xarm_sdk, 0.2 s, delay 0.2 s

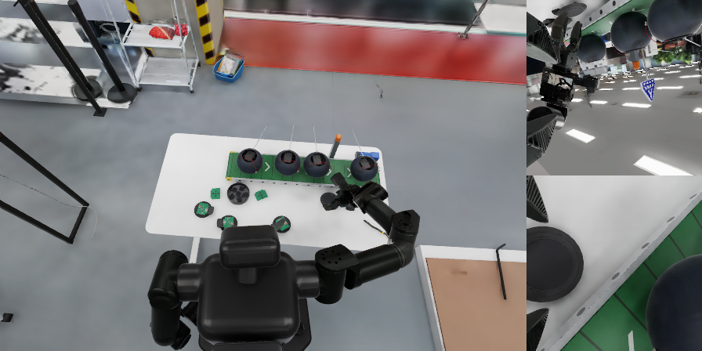R 472 -390 9, 35 30 -89, 67 -74 1, 94. L 298 -142 196, 63 -76 16, -26 -1 97, 61. Camera -147 -27 1395, 48 -2 -88, -2 -100 1
right.set_servo_cartesian([471.7, -389.8, 9.2, 179.4, -27.5, 42.2])
right.set_gripper_position(835)
left.set_servo_cartesian([297.5, -141.8, 196.4, 80.5, -11.5, 41.8])
left.set_gripper_position(546)

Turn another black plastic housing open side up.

right.set_servo_cartesian([473.0, -387.3, -3.9, 179.9, -27.1, 41.9])
right.set_gripper_position(726)
left.set_gripper_position(536)
